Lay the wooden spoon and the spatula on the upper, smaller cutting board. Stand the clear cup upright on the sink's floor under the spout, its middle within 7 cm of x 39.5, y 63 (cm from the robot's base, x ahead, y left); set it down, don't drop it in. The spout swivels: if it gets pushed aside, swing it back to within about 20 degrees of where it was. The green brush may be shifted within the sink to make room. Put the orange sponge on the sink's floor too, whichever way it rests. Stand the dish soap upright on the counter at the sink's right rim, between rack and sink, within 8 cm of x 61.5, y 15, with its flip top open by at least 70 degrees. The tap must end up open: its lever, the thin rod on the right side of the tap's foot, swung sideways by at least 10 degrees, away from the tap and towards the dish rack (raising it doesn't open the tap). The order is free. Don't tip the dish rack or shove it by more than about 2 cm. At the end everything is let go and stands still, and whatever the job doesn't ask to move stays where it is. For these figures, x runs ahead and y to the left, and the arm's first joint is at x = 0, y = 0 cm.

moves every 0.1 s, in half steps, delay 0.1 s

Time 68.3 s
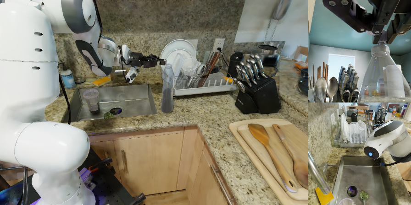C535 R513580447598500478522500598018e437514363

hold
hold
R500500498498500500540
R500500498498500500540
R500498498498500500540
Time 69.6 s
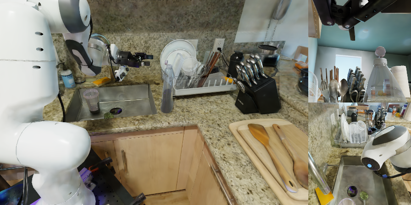C535 R496580454599501486514500599088e432514364

R357590558503454535500
R359600558502450537500
R359598556502450537500
R360596554500450536500
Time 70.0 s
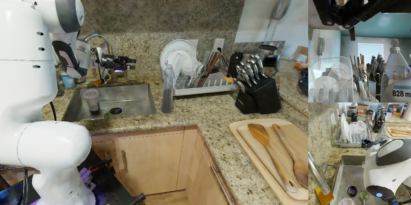C535 R474591465599514508492501600088e428514364

R357594556498450536500
R359592560497450534500
R358592562497452532500
R358594566495452530500
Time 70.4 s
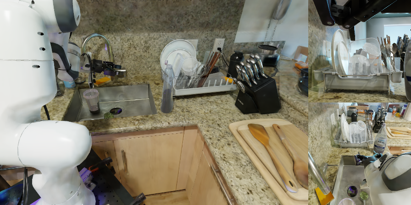C535 R450605476589531534465500594088e425514364

R355600570493452529500
R354602576491452531500
R351598581489454531500
R350594589487452532500
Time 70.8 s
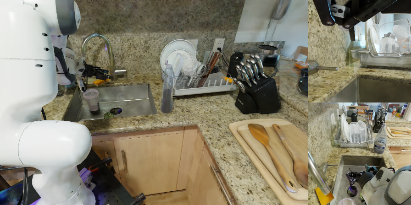C535 R429618486574543552443497582088e424517368

R347590593483452530500
R349588593481452529500
R351584594479452527500
R369576584482458523500
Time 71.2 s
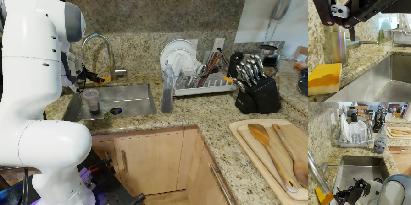C535 R410628496556554562428495569088e424522374

R384566577484462522500
R412552559487472516500
R432538544490478515500
R455524529494486511500
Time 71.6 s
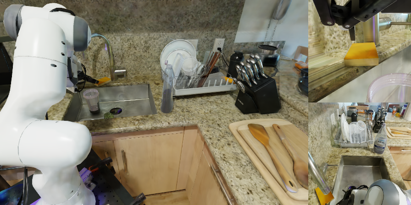C535 R396636506542562566418494557088e424530381

R469514517496490510500
R478508511497492508500
R481506507497494508500
R481506505497494508500
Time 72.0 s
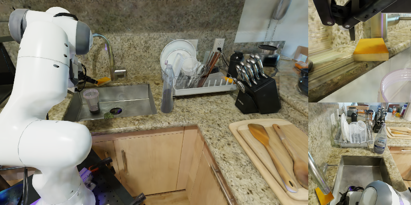C535 R393638508539563567417494555088e424533383

R481506503497494508500
R488506502497496506500
R494506499497498506500
R500504500
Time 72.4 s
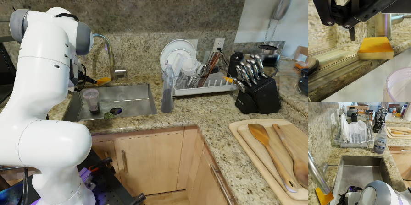C535 R391638509536565567416492553088e424533383

hold
hold
hold
R498500498
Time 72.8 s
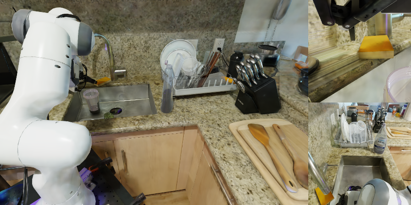C535 R391638509535566567416491553088e425533384

hold
hold
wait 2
R509516518500506498500
R520530540500510498500
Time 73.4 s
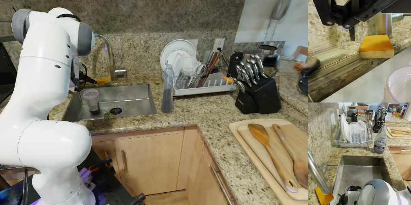C535 R391639509535566567416491553088e425534384

R527544557500512498500
R534554566501512496500
R531552562501510496500
R526546553501508496500
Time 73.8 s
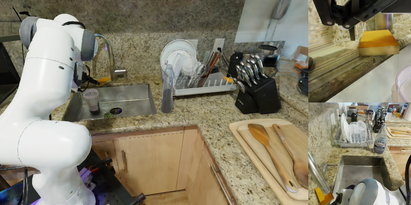C535 R395644515536567565418490556088e425540388

R514528537503506494500
R506512525503504494500
R502500514503502494500
R501492508503502494500
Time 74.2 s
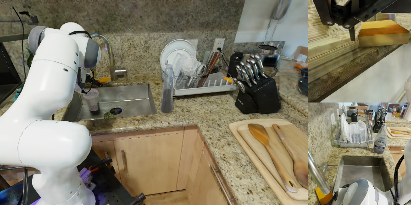C535 R397650520537567564419490558088e425547391

R503492507503502494500
R505492505503502494500
R506496503503502494500
R504498501
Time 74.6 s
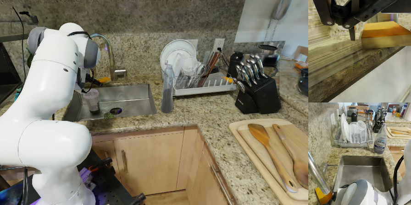C535 R397649521538566564419491558088e425547391

hold
hold
hold
hold
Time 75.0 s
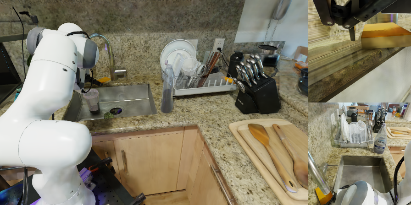C535 R397649521539566564419492558088e424547391

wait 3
R500498498500502502460
R500498498500500500460
R500498498500500500460
R500498498500500500460
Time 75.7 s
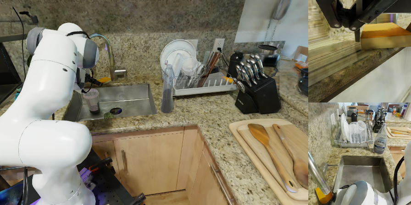C535 R397649521540565564419492558070e424547391

R500498498500500500460
R500498498500500500460
R500498498500500500460
R495476481500502500460
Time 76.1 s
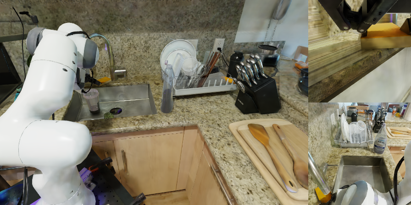C535 R397649521540565564419492558056e424547391

R490456464
R514440423497506504490
R545432386493512505490
R597450364491516507490
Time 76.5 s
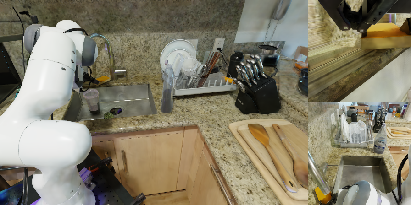C535 R396644518540565564420490559056e424543389

R639470354489518506490
R667506367489518508490
R675534382488516510490
R670562412488512514490
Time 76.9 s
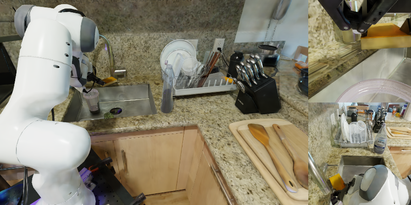C535 R415641503545568558426492567056e431530381

R662580437490510515490
R645598467492508515490
R634612487494508513490
R607618503496504514490
